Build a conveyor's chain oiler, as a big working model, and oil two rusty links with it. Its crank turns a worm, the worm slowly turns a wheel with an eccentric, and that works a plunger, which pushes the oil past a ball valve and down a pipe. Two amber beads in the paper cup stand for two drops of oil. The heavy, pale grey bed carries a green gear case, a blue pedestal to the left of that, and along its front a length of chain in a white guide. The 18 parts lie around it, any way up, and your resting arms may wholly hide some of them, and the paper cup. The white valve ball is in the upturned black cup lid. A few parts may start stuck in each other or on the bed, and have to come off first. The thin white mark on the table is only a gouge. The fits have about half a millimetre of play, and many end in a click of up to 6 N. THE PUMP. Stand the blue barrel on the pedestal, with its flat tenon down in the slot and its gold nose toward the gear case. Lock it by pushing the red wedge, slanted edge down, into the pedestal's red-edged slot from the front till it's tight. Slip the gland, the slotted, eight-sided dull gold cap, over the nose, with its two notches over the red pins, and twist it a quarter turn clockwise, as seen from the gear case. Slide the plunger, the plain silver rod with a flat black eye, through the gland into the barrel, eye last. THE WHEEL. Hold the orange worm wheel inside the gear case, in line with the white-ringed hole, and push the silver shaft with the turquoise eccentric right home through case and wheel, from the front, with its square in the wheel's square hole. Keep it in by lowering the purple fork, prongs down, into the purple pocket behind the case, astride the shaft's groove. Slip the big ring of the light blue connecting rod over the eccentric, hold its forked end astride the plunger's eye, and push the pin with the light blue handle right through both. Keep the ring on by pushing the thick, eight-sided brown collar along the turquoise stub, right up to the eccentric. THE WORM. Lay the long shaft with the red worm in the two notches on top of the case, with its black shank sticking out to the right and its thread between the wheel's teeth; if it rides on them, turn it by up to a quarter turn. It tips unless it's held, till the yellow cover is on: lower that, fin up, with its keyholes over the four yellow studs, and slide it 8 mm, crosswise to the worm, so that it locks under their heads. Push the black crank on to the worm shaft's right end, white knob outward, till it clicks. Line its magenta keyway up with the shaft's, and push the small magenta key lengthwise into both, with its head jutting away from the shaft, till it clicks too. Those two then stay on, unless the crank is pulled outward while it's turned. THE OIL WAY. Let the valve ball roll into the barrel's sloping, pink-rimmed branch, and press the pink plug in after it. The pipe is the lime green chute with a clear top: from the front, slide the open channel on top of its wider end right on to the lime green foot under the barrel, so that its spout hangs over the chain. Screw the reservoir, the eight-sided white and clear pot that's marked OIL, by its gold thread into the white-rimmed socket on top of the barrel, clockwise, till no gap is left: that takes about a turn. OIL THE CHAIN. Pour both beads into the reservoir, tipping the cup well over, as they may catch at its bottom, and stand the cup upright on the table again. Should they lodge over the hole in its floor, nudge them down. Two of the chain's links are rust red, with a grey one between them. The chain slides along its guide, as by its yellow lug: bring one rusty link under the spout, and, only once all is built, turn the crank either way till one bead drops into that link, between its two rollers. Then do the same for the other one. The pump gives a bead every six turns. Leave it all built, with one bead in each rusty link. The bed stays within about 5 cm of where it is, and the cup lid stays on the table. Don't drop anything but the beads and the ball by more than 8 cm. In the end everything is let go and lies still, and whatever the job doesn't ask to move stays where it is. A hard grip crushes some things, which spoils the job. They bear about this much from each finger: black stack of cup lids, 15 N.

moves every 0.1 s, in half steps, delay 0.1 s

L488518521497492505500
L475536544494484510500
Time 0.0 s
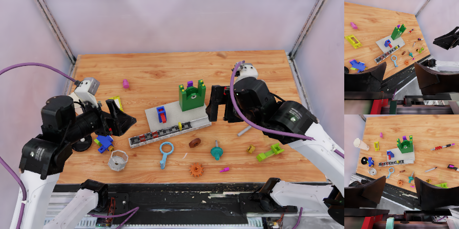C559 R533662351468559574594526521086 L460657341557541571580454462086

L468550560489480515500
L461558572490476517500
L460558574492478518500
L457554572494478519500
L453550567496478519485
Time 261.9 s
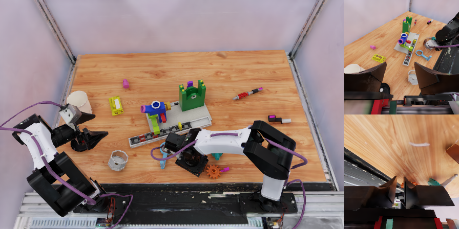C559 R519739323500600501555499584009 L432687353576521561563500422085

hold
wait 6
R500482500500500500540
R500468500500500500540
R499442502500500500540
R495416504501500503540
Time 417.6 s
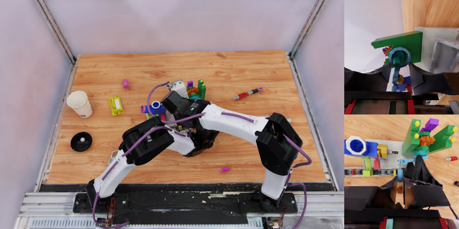C559 R505710374491572568595485528014 L516719391498517599487598483052

R489472524503494511490 L489480496501480531490
R489472524503494511490 L488480493502478533490
R487472523502492513490 L488482493502478533490
R486476520503492511490 L487484490504480530490
R485480519501492510490 L487486490503484523490
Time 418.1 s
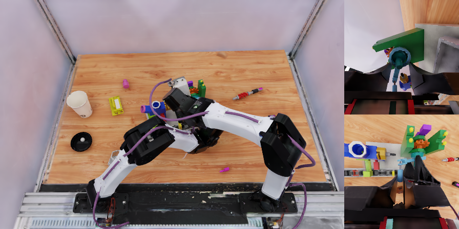C559 R507708375490571569595486528014 L516717392491518598477595480052

R483484518501494510490 L488486489504486518490
R483486518501494510490 L490488490506488515490
R483486518501494510490 L490488490506488515490
R483486518501494510490 L490488490505488512490
R483488518501494510490 L490488490506488510490
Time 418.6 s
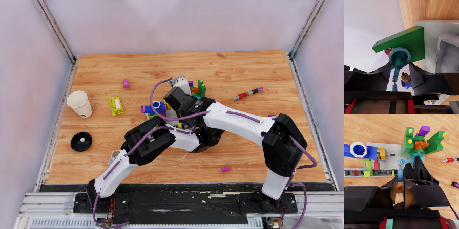C559 R507707375489571569595487528014 L516717392488518598473594479052

R484488516502494508490 L492488491505490507490
R485490514503496506490 L492488491503492506490
R489492512504498505490 L493490492502496504490
R491496511 L497494494
R495498509 L501496494
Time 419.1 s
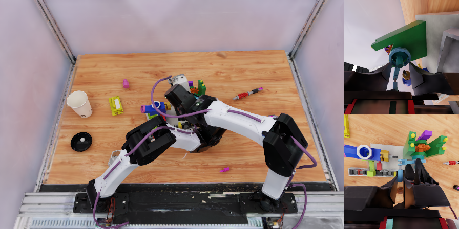C559 R505706376485571568594490532014 L514716392483516597469593479052

R498500508 L503498495
R502500508 L506500497500504496460
R504498509504506500490 L506502501499504493460
R504496509504506500490 L505504503500504491460
R504494509505504498490 L505504503500504491460
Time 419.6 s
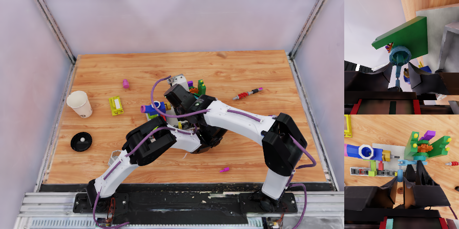C559 R504706376483572567594491533014 L514715391481514597466592480047

R504494509504504500490 L505504503499504493460
R504494509504504500490 L505504503498504495490
R504494509504504500490 L503506502498504495490
R505494507 L503506502498504495490
R505494507 L503506502
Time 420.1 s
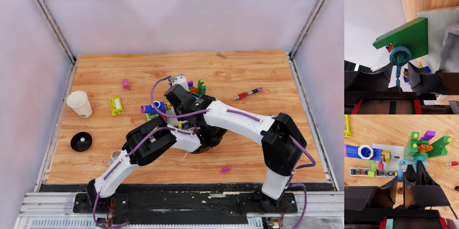C559 R504707376483572568594491533014 L514715391481514597468593480046

R503494506 L502506501
R502494505 L500506500
R502494505 L499506502
R502494504 L497506501
R501494503 L498506499
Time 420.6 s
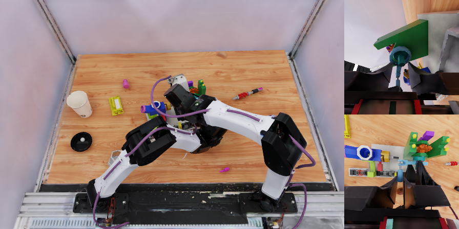C559 R505707377484572568594491532014 L515715391483515597469593481046

R501494503 L497506501
R501494503 L497506501
R499494506 L494506506496500500490
R497494510 L491506511494498499490
R496494511 L490506513489498499490
R494494515 L488506516489498499490
R491494516 L487506518488496500490
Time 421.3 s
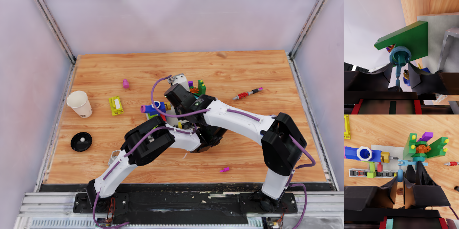C559 R505706377484571569594491531014 L515715391485517597471593479046

R490496517 L486506520488496500490
R490494517 L485504522488496500490
R487490518 L482500524488494500490
R488488516 L483494522492494502490
R489486512 L485494519496494502490
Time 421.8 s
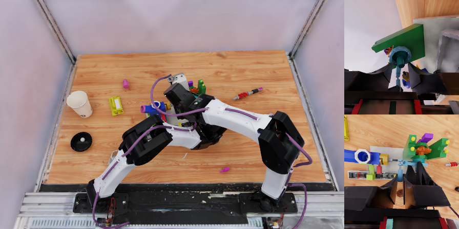C559 R504707379485571569595491530014 L516716392487524596472592473046

R491486508 L487494518499494502490
R491486508 L486492520499494502490
R491486508 L486492520501494503490
R491486508 L486494520501494503490
R492488507 L486494520501494503490
